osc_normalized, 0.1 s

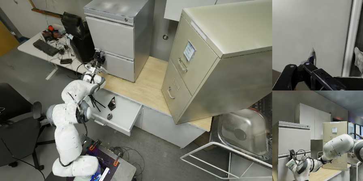R 783 366 368, 89 10 45, 45 3 -89, 68. Camera 102 -346 1116, 49 28 -82, 50 -87 0

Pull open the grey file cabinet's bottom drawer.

[-0.078, -0.009, 0.005, 0.000, 0.000, 0.000, -0.70]
